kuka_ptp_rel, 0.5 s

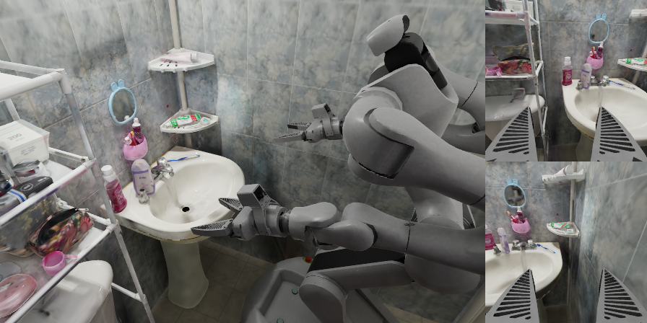R joints -128 3 9 -164 4 -17 6, 350 -261 204, 94 0 -35, 1 -100 2, 119. L joints 128 -4 -8 -163 -6 16 -5, 342 263 189, 93 1 -38, 2 -100 1, 119. Base. Camera -40 721 775, 42 -71 -56, -86 -51 0

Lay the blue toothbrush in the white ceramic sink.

L: GRIP(119.2)
SET_base({forward 10.8, left 16.8, turn_left -2.93})
